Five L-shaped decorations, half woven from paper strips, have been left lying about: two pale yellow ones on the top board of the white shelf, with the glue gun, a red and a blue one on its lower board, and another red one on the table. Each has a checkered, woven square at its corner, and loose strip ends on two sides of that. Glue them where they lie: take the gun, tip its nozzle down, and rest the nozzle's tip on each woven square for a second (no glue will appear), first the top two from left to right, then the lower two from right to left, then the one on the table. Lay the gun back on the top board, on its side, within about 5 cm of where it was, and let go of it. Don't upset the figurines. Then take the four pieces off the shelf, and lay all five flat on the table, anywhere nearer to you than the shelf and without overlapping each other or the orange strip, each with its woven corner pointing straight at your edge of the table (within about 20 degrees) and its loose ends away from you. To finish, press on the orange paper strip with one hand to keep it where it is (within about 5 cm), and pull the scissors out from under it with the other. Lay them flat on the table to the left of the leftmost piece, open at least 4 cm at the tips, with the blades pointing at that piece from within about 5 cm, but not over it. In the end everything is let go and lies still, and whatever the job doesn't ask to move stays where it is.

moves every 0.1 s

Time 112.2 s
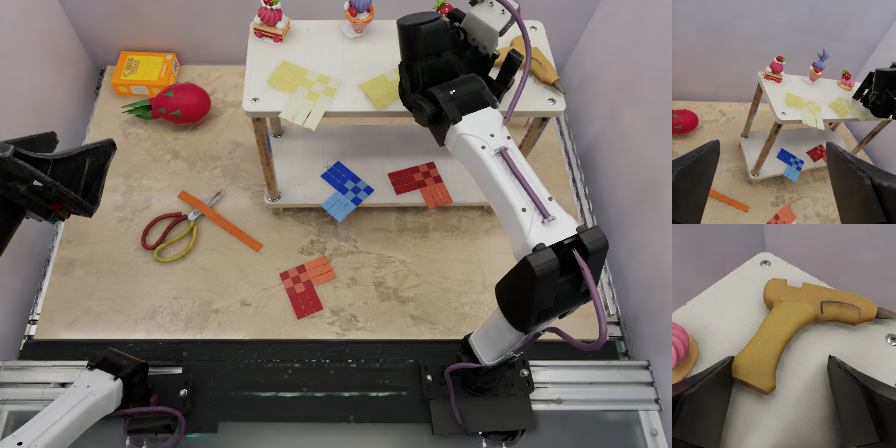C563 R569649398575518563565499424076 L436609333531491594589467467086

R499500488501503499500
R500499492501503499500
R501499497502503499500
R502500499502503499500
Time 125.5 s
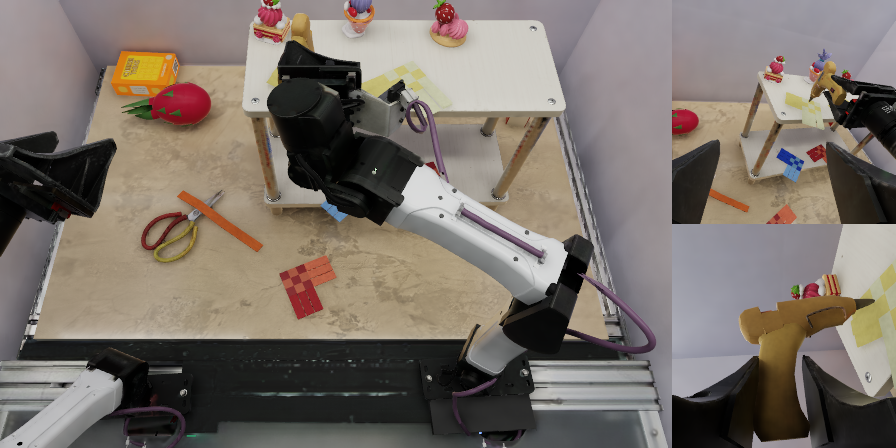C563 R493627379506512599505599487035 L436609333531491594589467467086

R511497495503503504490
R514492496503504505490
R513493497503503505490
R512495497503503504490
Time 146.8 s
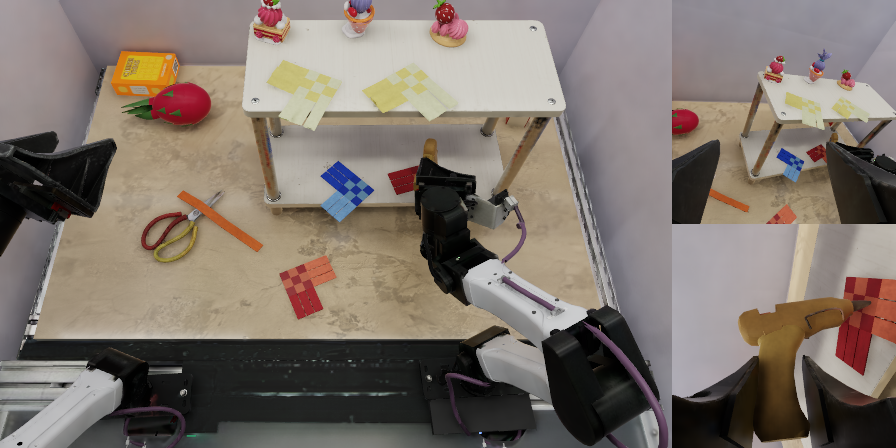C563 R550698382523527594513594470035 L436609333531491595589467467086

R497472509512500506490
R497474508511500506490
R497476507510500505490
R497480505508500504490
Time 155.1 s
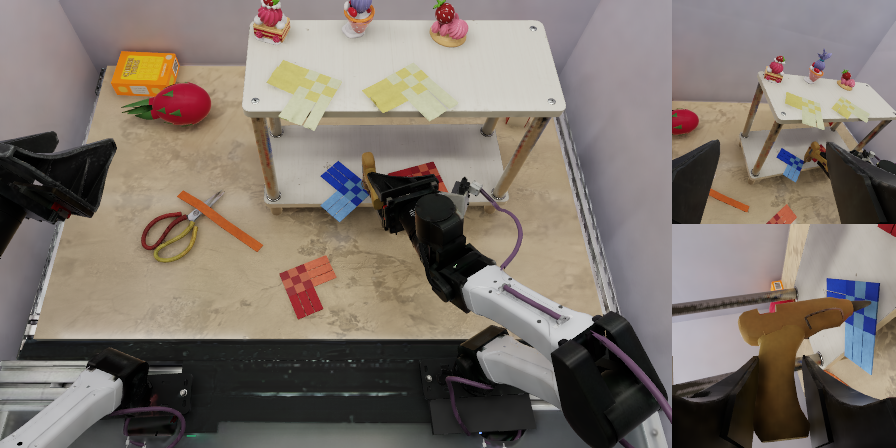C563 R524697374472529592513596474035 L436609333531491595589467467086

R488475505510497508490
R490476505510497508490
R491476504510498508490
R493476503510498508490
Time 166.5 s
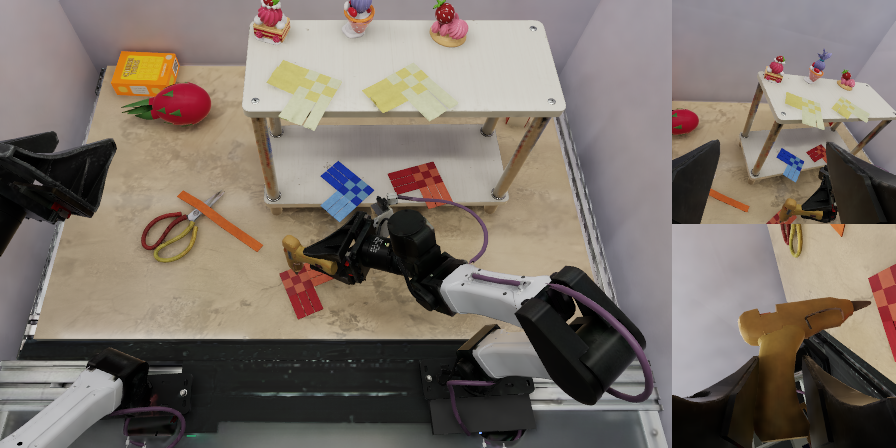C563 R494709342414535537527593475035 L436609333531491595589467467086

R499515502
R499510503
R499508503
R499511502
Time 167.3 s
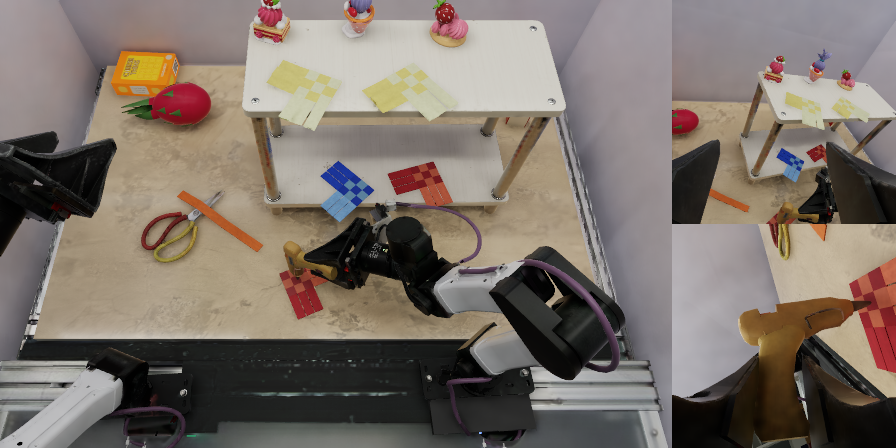C563 R494714342414534537526593475035 L436609333531491595589467467086

R499506502
R500506502
R500506502
R500505502
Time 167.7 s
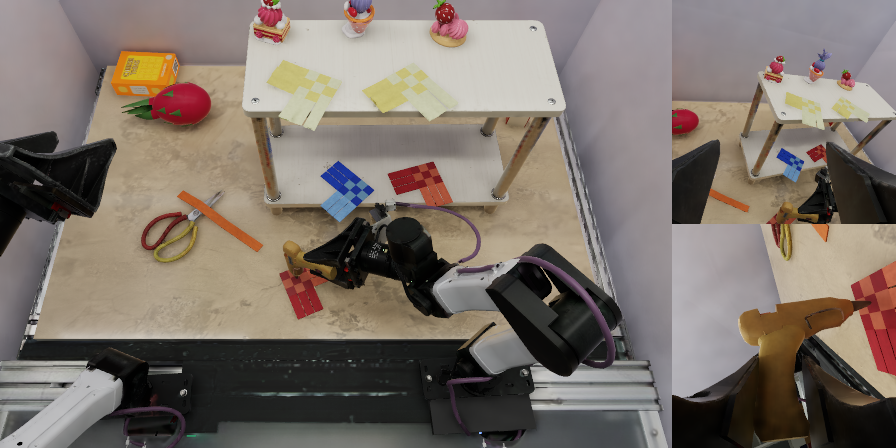C563 R493714342413534537526594476035 L436609333531491595589467467086

R500506502
R501506501
R501504501
R501503500
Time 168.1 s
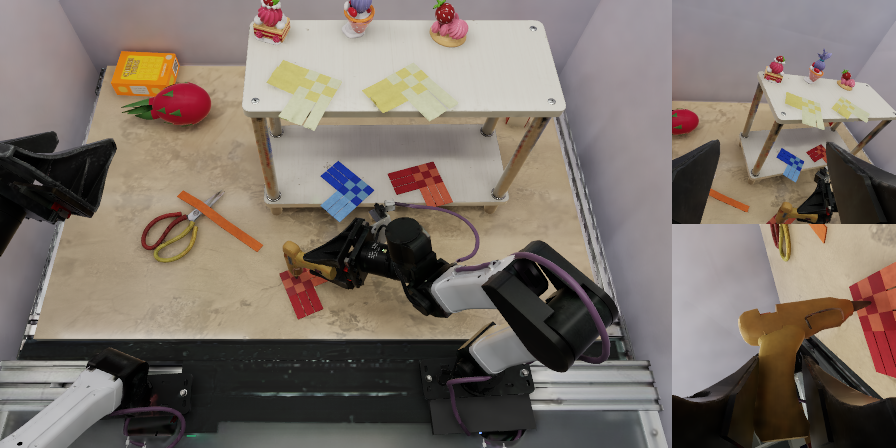C563 R493714342413534537526593476035 L436609333531491595589467467086

R501503500
R501503500
R501503500
R501503500
R501503500
R501503500
R501503500
R501503499
R500502499
R500503499
R501502500
R501502500
R501502500
R500502499
R500502499
hold
R501502500
hold
R500499500
R499497500500500500490
R498493501501499501490
R497489502503499503490
R497487502503499503490
R496486503503499504490
R496486503503499504490
R496485503504499504490
R496484502504499504490
R496483502504499504490
R496474503504499504490
R497464503504499504490
R500450504506501502490
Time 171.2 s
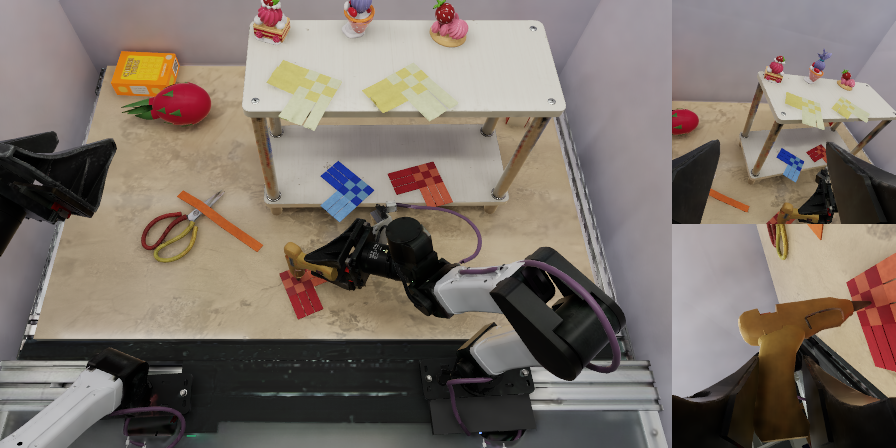C563 R494713341414536536527592474035 L436609333531491595589467467086

R502436507509503500490
R500443508510503501490
R499460507508502501490
R498483504505500500490
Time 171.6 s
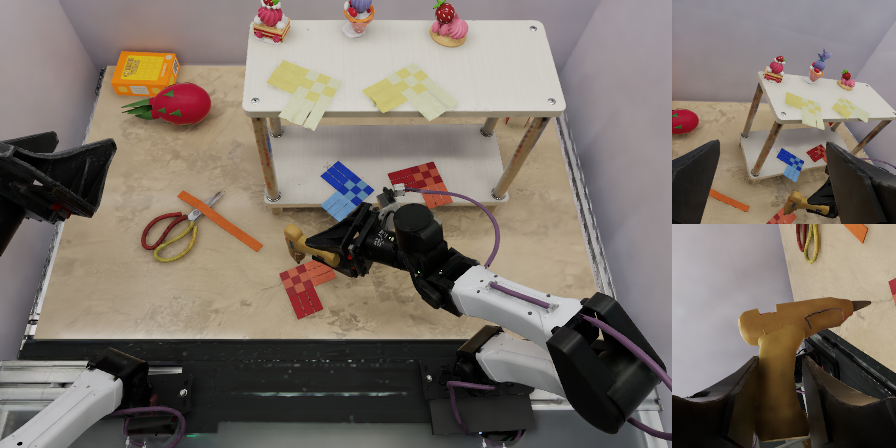C563 R495701343416534541527594477035 L436609333531491595589467467086

R498494503
R496486503505499502490
R495480504507499504490
R494479505507499505490
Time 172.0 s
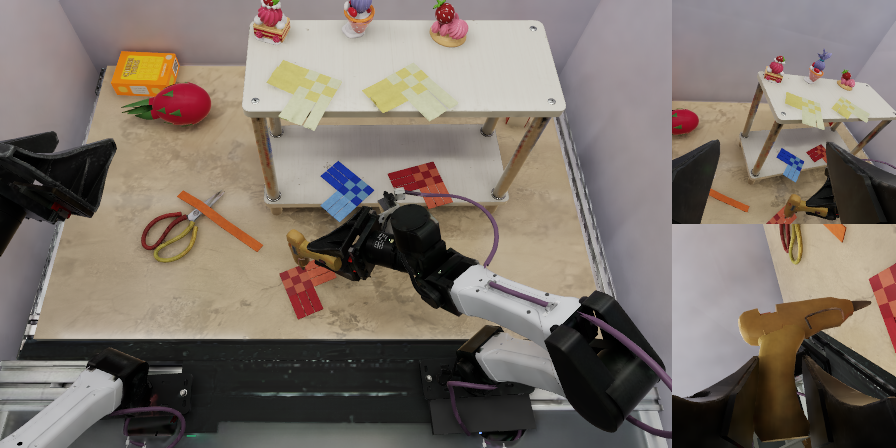C563 R496703343417538541530592475035 L436609333531491595589467467086

R494479504507499505490
R495481504506499505490
R496485502505499504490
R498491501503499503490
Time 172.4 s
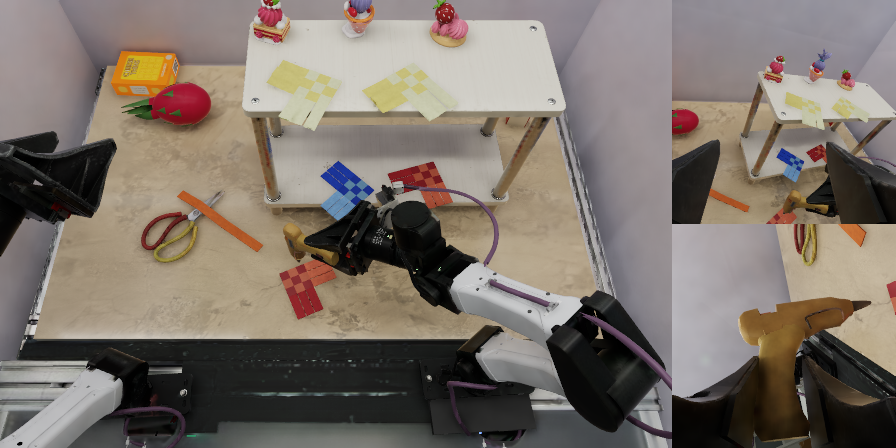C563 R494699344416533542527594480035 L436609333531491595589467467086

R500495500
R500498500
hold
hold
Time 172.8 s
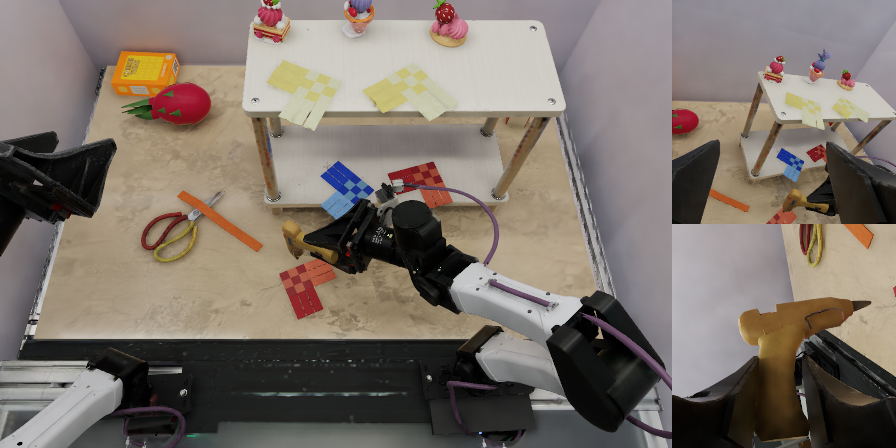C563 R494698344415532542526595481035 L436609333531491595589467467086

hold
hold
hold
hold
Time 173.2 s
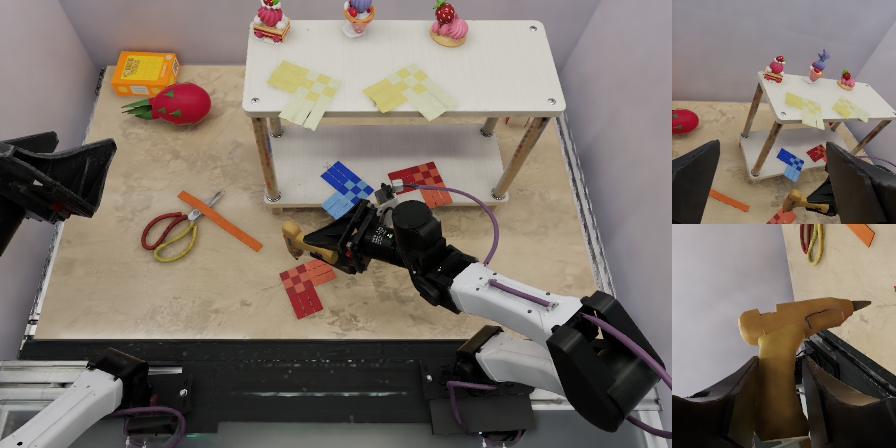C563 R494698344415532542526595481035 L436609333531491595589467467086

hold
R509488500503505494490
R518476502506510489490
R528464503509514484490
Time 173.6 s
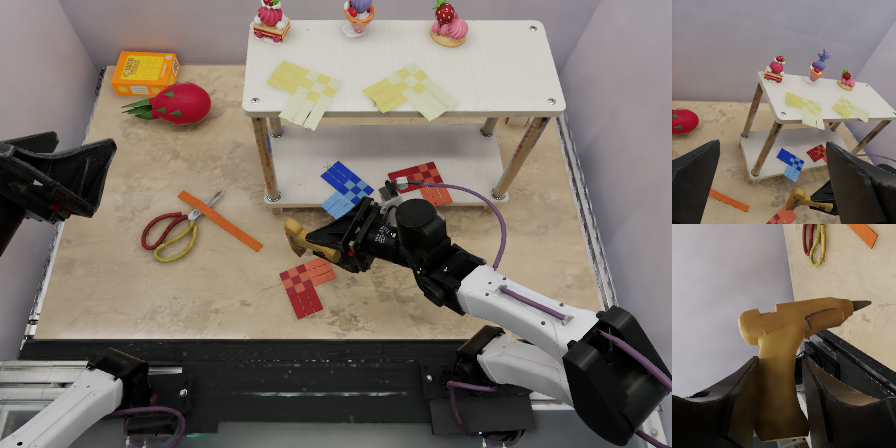C563 R496691344416531546527595485035 L436609333531491595589467467086

R534463505510518480490
R539478505506520475490
R543495505502522470490
R547501505500522468490
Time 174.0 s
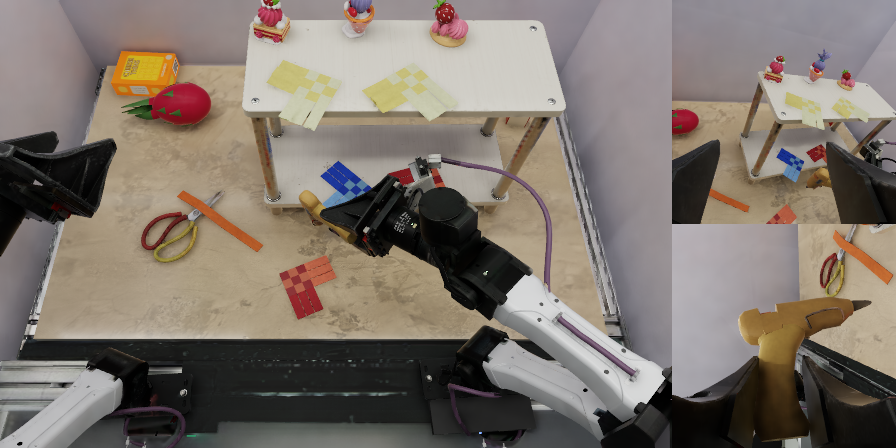C563 R504672344428531562536593495035 L436609333531491595589467467086

R550498505501523467490
R553491505502523468490
R554487505503522468490
R556486507504522468490
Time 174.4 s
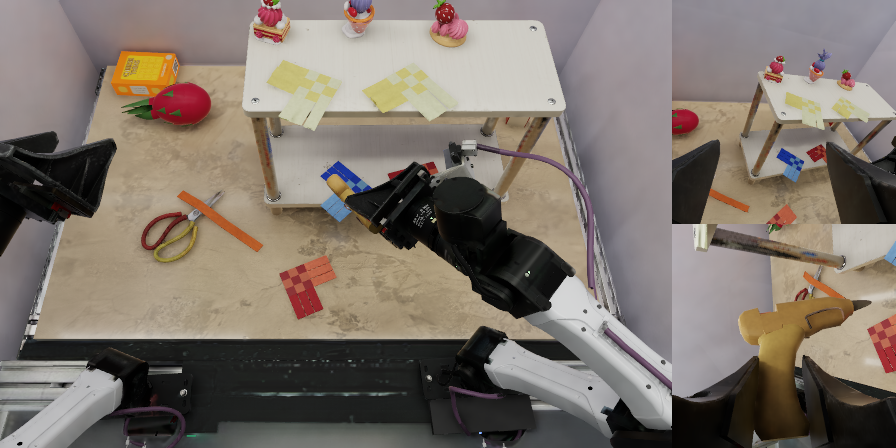C563 R515660344446538575553585495035 L436609333531491595589467467086

R556487508505523468490
R556489508505523467490
R556488508506523467490
R556487511507523466490
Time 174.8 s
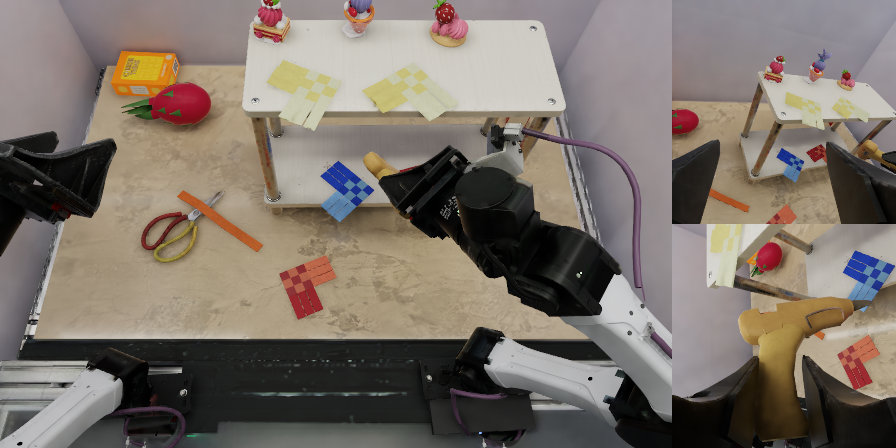C563 R527648344465538586566575493035 L436609333531491595589467467086

R556485513508523467490
R556483515508524467490
R555481517508525467490
R551482521506525467490
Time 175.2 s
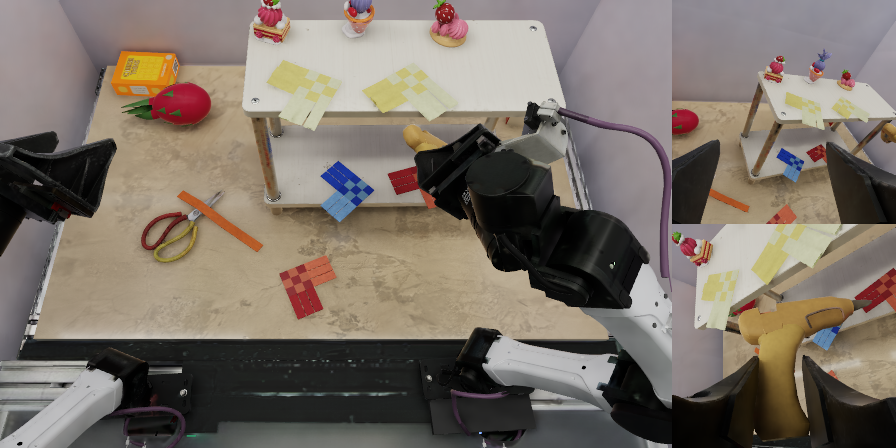C563 R539637347488534593578562488035 L436609333531491595589467467086

R548483524505526467490
R546486528502526467490
R545487531501527468490
R544490534498527469490
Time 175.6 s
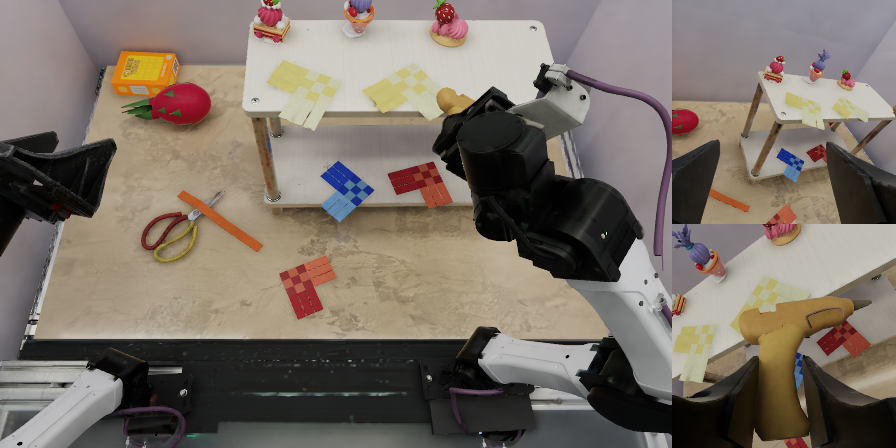C563 R548629356514528595585545474035 L436609333531491595589467467086

R542492536496527471490
R531496527496521477490
R528498529495519479490
R529498529496519481490
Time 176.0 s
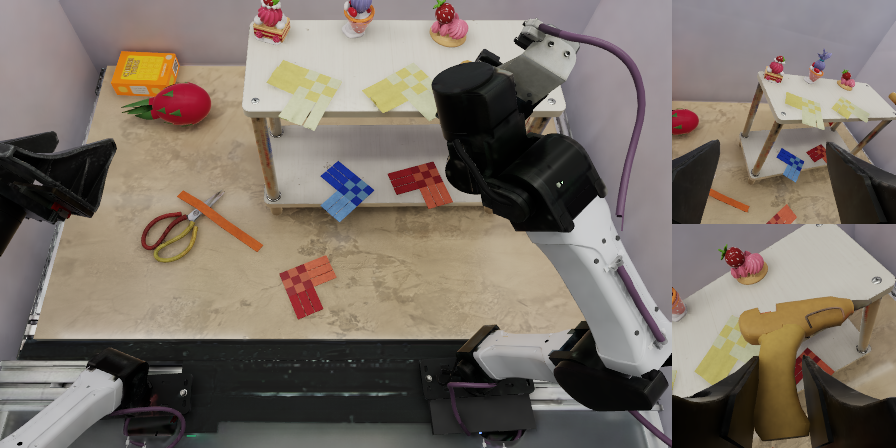C563 R554627366534527590586528458035 L436609333531491595589467467086

R530497529496519483490
R529501534495520483490
R526505537494518483490
R528505538494519484490
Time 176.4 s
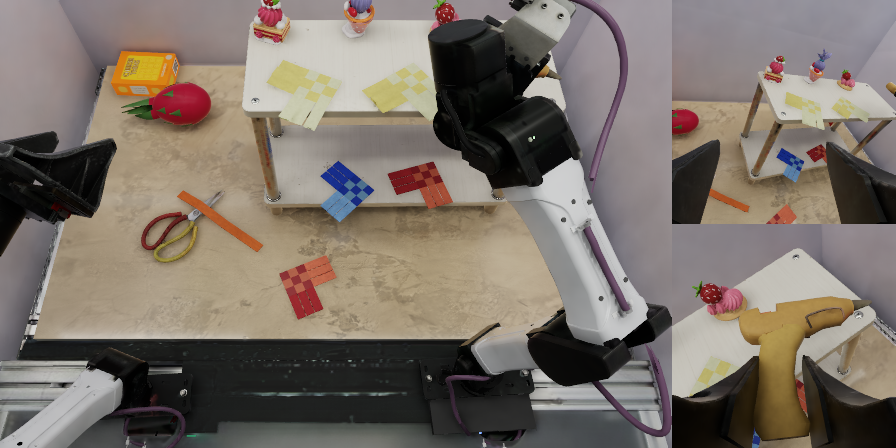C563 R560626377550524583582518446035 L436609333531491595589467467086

R529508540494519484490
R527509539494519485490
R526509536495518486490
R522513532496516488490
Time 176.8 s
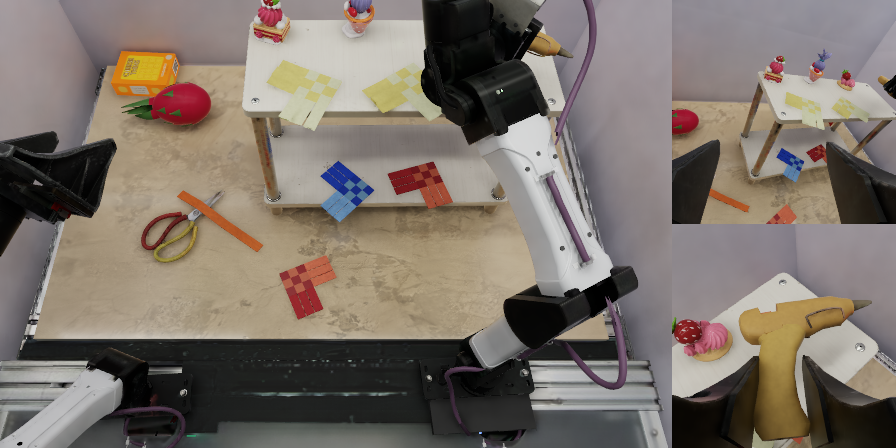C563 R565629391562522575576508435035 L436609333531491595589467467086

R519515526496514490490
R517516520497512492490
R515519515497510493490
R512521511496509494490
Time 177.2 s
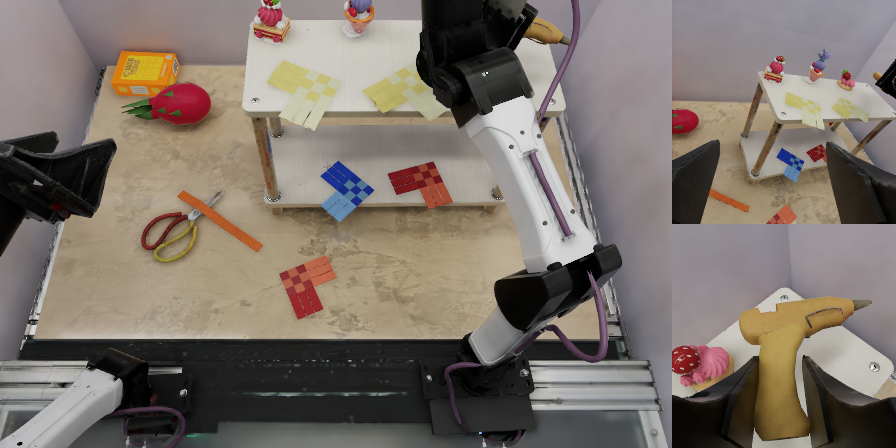C563 R568630398567519572572508431035 L436609333531491595589467467086

R510524508495508494490
R509524506494507494490
R509525506494507494490
R510524504493507494490
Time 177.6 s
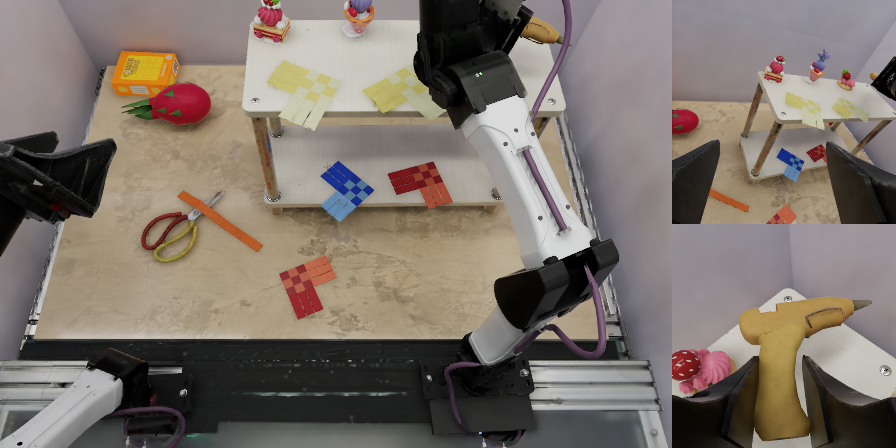C563 R568633400567518572572508431035 L436609333531491595589467467086

R509523504493507494490
R509524504493506494490
R509526504493506494490
R509526503492506494490
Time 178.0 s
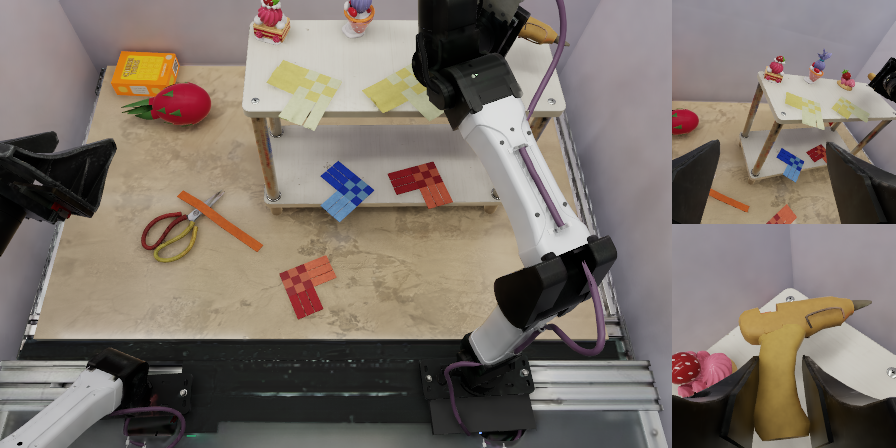C563 R568634402568517572572508431035 L436609333531491595589467467086

R509521500493506495490
R509517499493506495490
R508517499493506495490
R509518498493506495490
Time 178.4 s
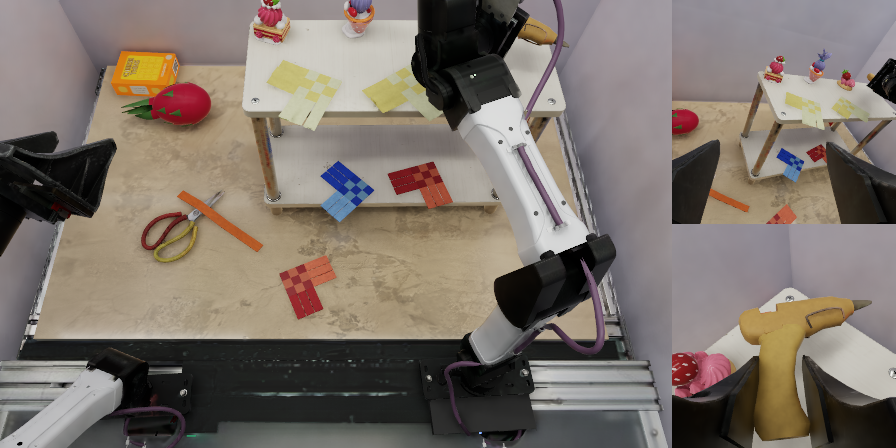C563 R568635402568517571571507430035 L436609333531491595589467467086

R508517498493506495490
R506514498494504496490
R504508498496503497490
R502504497497501499490
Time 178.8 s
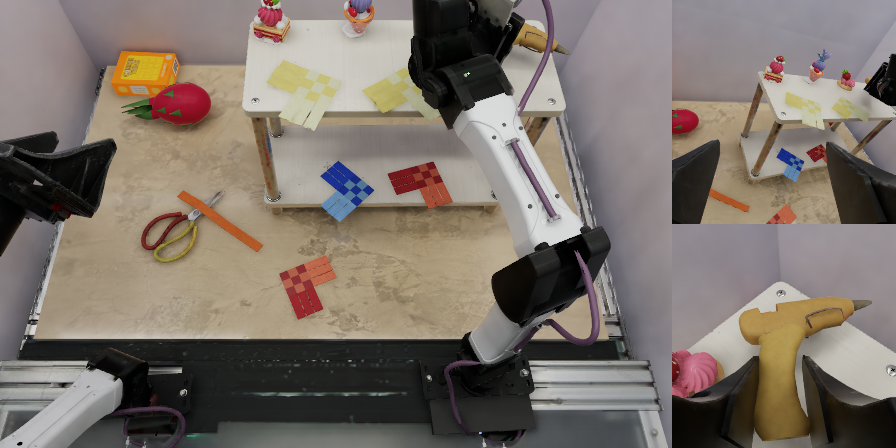C563 R570639402572518567568501427035 L436609333531491595589467467086

R502501497
R501500498
R500498499
R499497500
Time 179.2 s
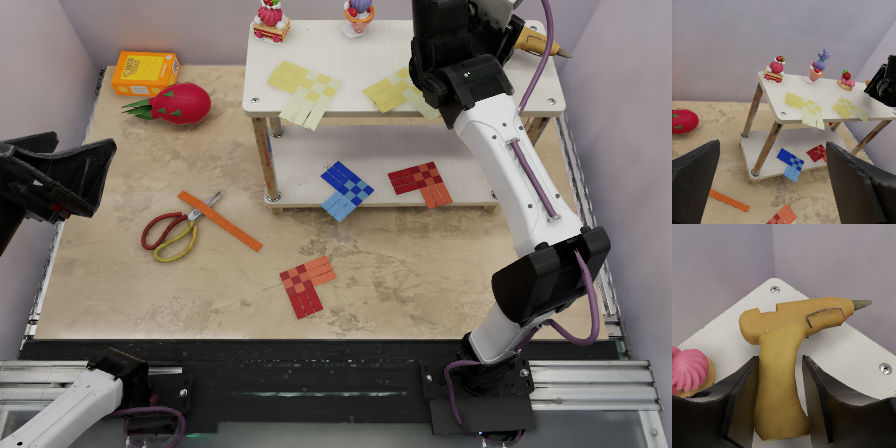C563 R570640401572519567568498427035 L436609333531491595589467467086

R499496500
R499496501
R499496501
R499496501
R499496501
R499496501
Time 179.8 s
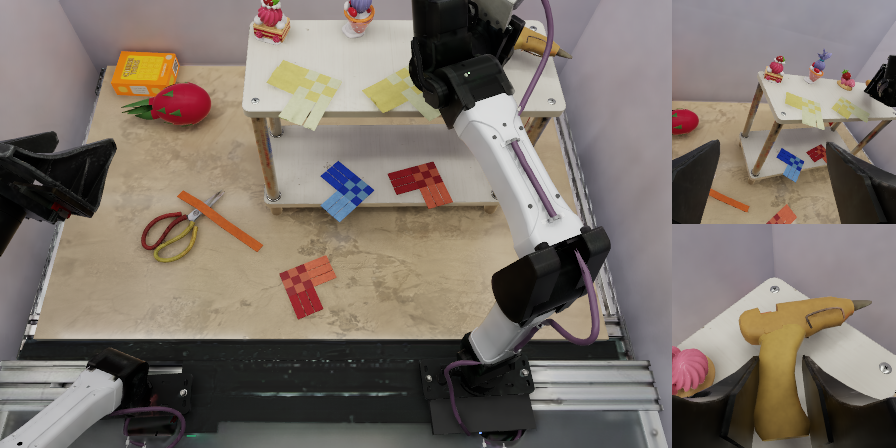C563 R570640401572519567568499427035 L436609333531491595589467467086

R499496501
R499498501
hold
hold
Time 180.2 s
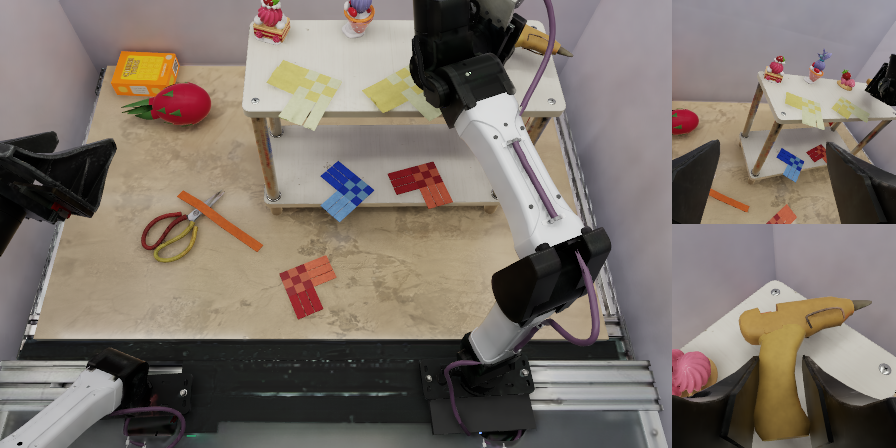C563 R570639401572518567568500427035 L436609333531491595589467467086

hold
R499504501
R499507501
R499512501
R499518501
R499520500
R500516498
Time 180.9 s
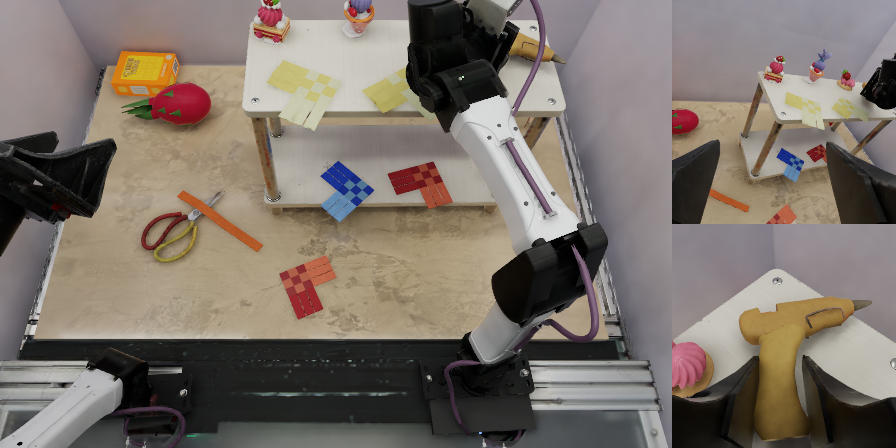C563 R570645402572519566568497427035 L436609333531491595589467467086

R501508497
R501504496504500501490
R501500495504500501490
R501498494503500501490
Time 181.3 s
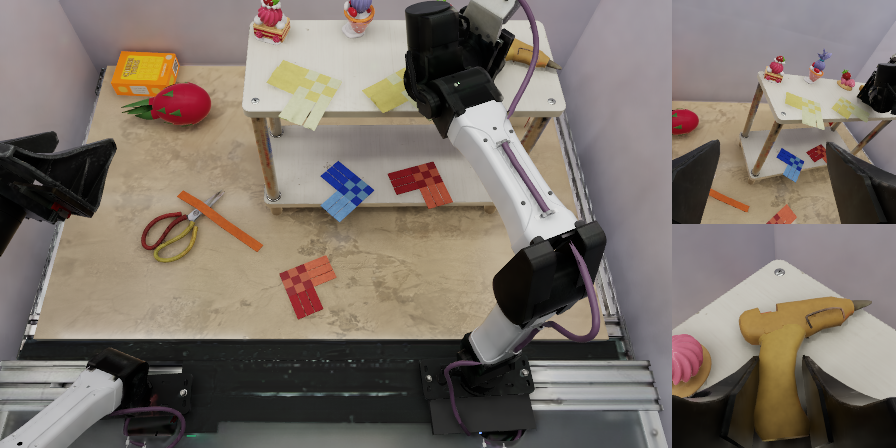C563 R570648403572519566568498427035 L436609333531491595589467467086

R501496494503500501509
R502497494
R502497494502500501514
R502497494502500500513
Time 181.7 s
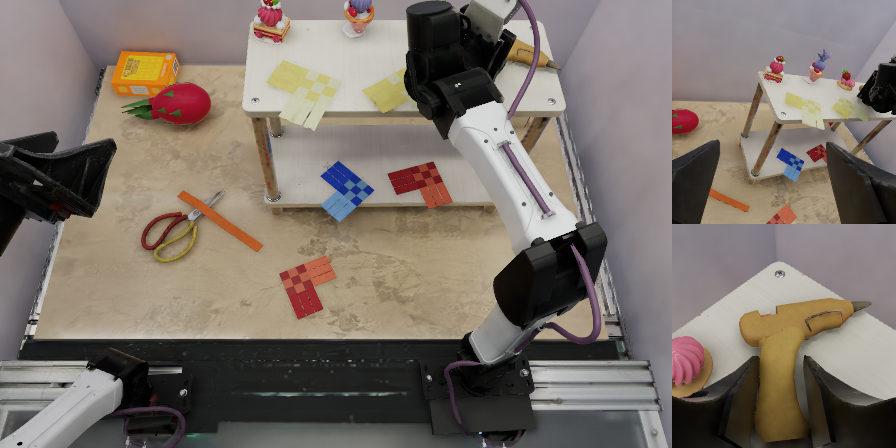C563 R570647403572518567568500427042 L436609333531491595589467467086

R501496494501500500518
R500497496499500500509
R498496498498500499507
R496493498497500499500
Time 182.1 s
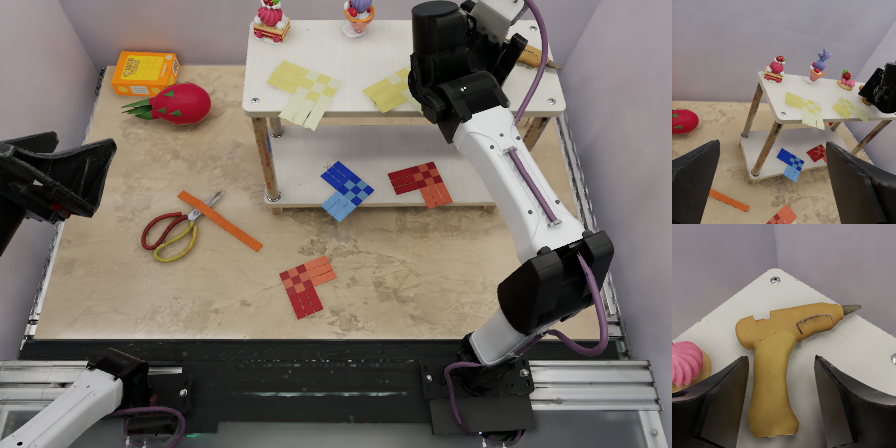C563 R571644401572517567568503427055 L436609333531491595589467467086

R496491498497500498500
R497491498497500498500
R497499500496500498500
R497505501494500497500
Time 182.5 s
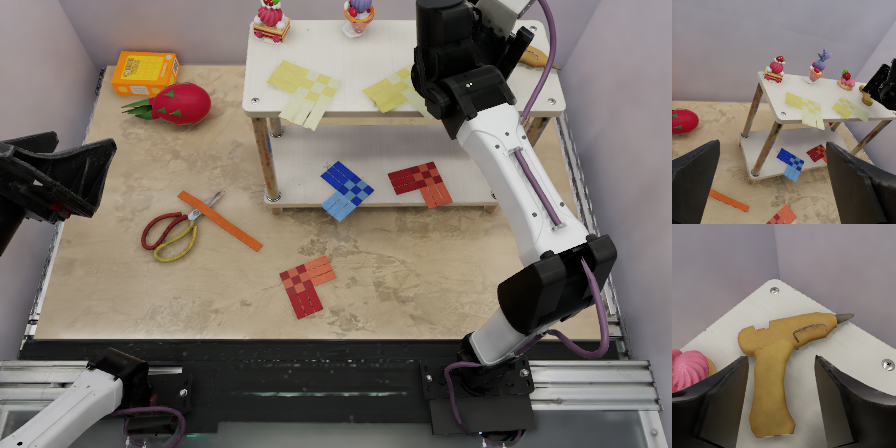C563 R571640400572517567568505427055 L436609333531491595589467467086

R497505501495500497500
R497505502495500498500
R497506502495500498500
R497506502495500498500
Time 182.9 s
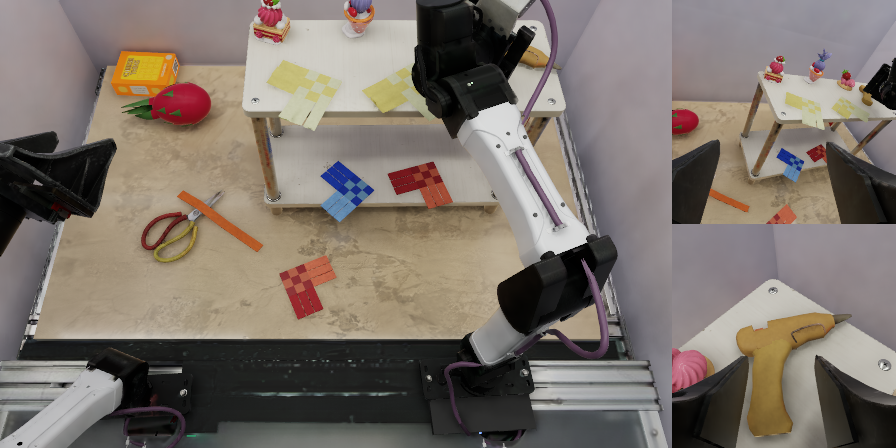C563 R571640400572517567568504426055 L436609333531491595589467467086

R496506503496500498500
R497508503496500498500
R498506502497500498500
R500502500
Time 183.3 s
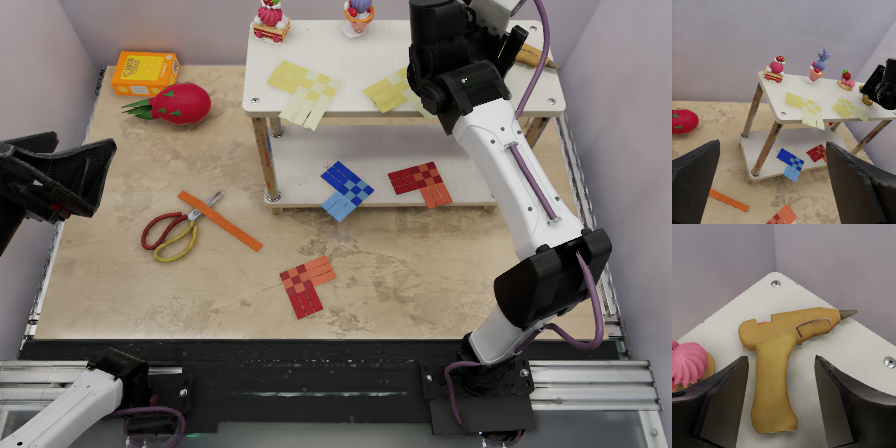C563 R570642401572519567568500427055 L436609333531491595589467467086

R501498499
R501498499
R501498499
R500498499
R500498499
R500498500
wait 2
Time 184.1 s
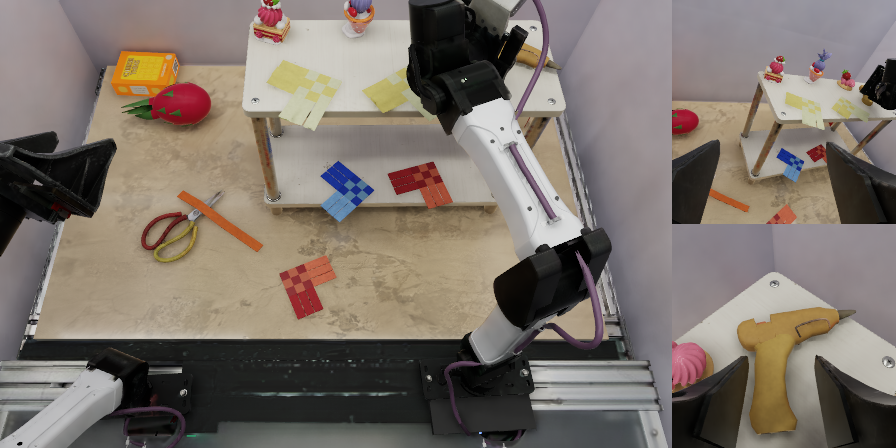C563 R570642401572518566568499426055 L436609333531491595589467467086

hold
R498495498
R496492497
R492484493
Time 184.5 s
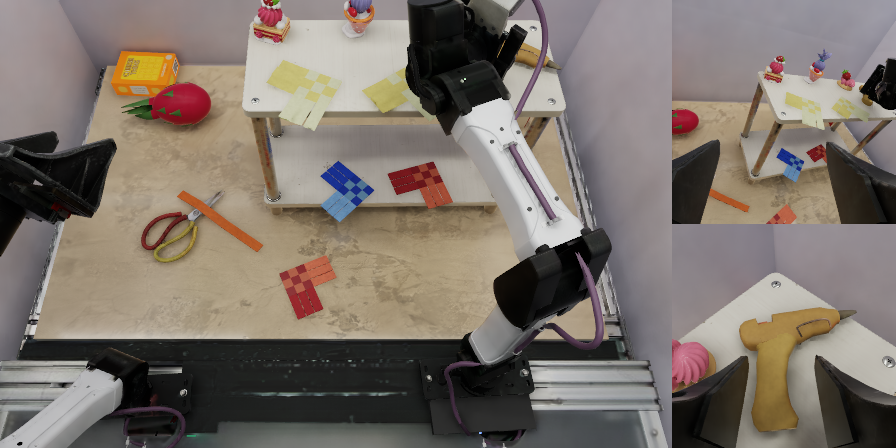C563 R569641400572518567568500427055 L436609333531491595589467467086

R490477489500499500500
R490476486498495499500
R491482485495491497500
R494490483491485493500
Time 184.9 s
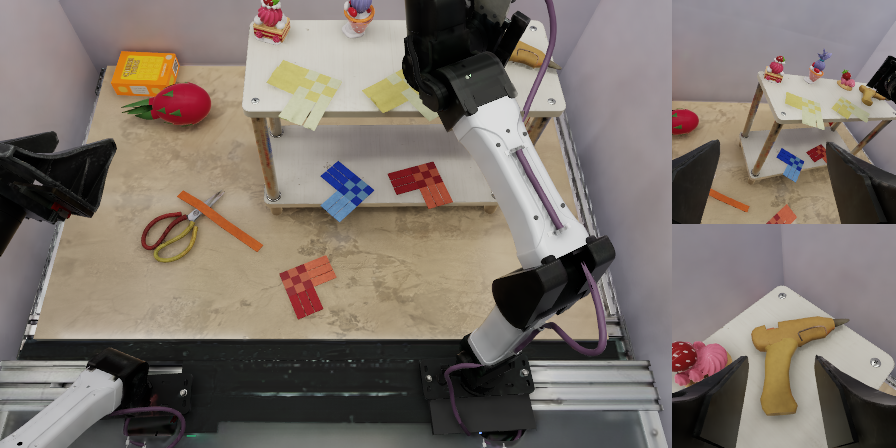C563 R566632397569516570571501430056 L436609333531491595589467467086

R496488480491479490500
R496488478493474489500
R495487481495472488500
R491491487498471486500
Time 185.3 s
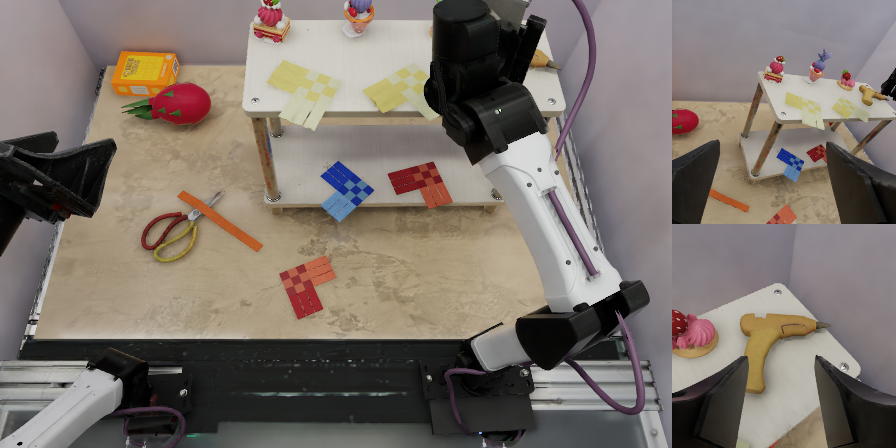C563 R566628389556514582583490445056 L436609333531491595589467467086

R488496493498471484500
R485502496499471482500
R486500497502472482500
R487498496504472482500
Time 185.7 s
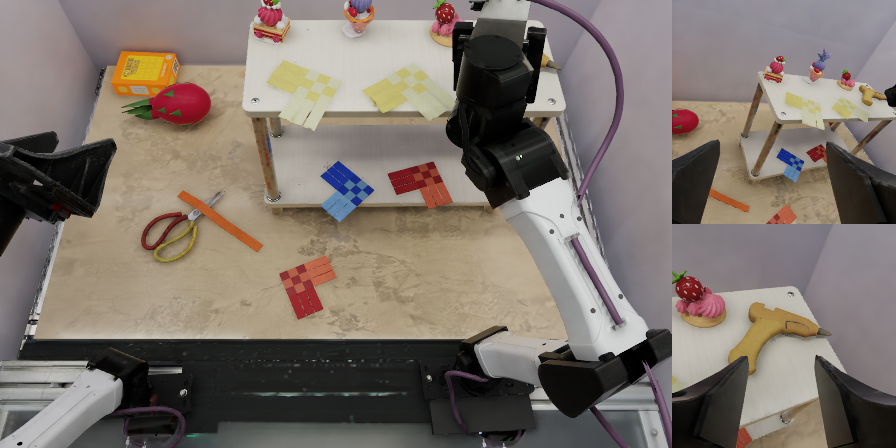C563 R565629384537509593591475467056 L436609333531491595589467467086

R487496494506473482500
R486495493508473482496
R484496493509473482500
R483499493510473481495
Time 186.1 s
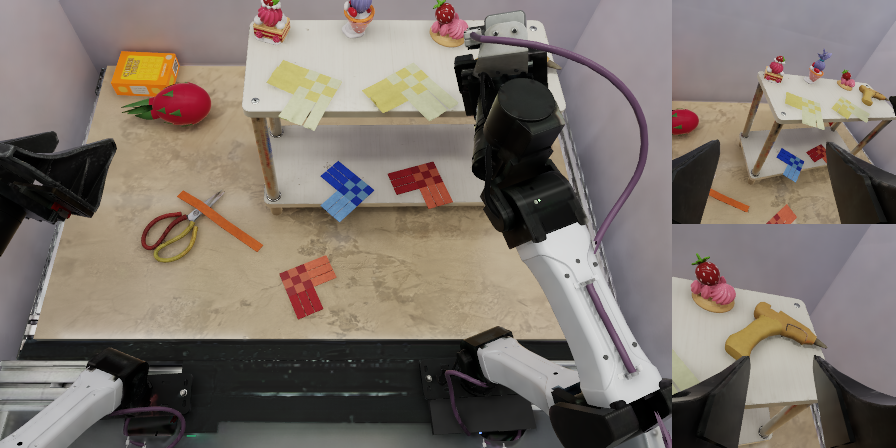C563 R564629380518500598591462484052 L436609333531491595589467467086

R481499492510473480500
R479501492510473479500
R478500491510473479500
R477502490511473479500
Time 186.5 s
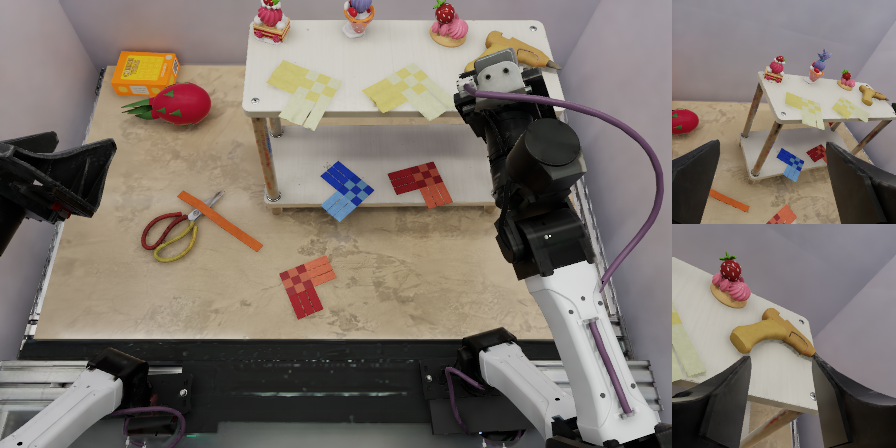C563 R562630375497491600584446497051 L436609333531491595589467467086

R477504489510473479500
R475506488510473478500
R474507487510472478500
R473509486510472478494
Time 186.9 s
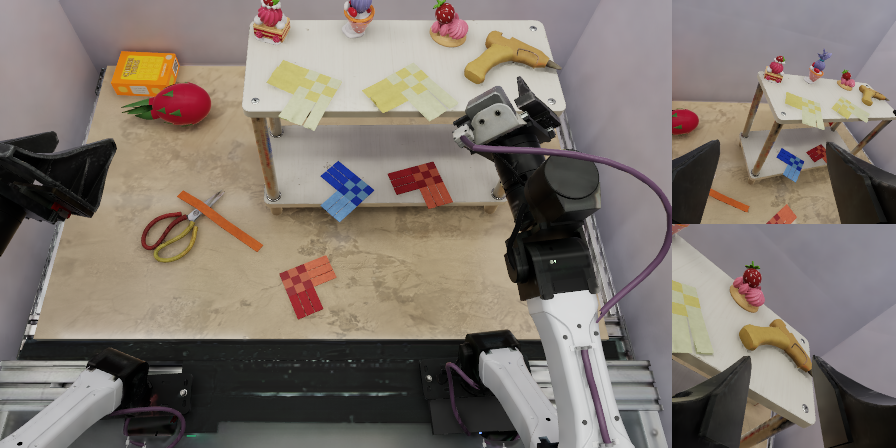C563 R560631371477485596572431507050 L436609333531491595589467467086

R473512486509472477494
R472513486509472477495
R471514486508472477500
R472516486508472477500
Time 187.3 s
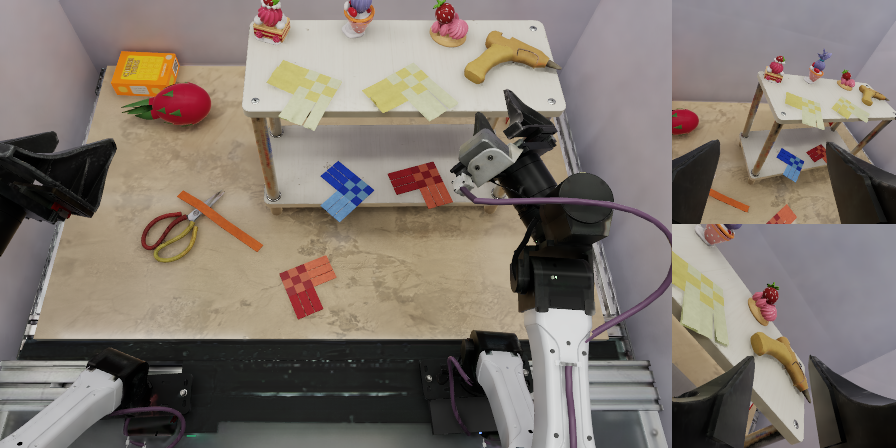C563 R556633366455483588555417512046 L436609333531491595589467467086

R473520486508473477500
R475524488508474477500
R476525489508474477500
R477523491509474478500
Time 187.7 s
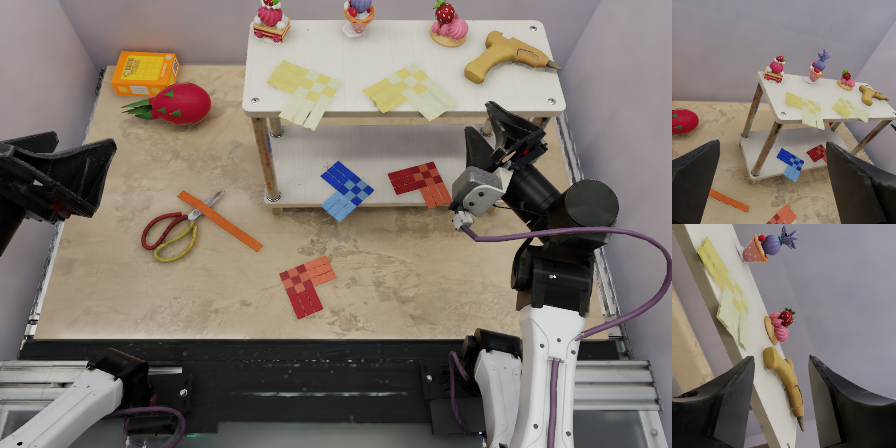C563 R552637362437488577533406512046 L436609333531491595589467467086

R478525494510474478500
R480529499510474480500
R482532502510475481500
R483531506510476483500
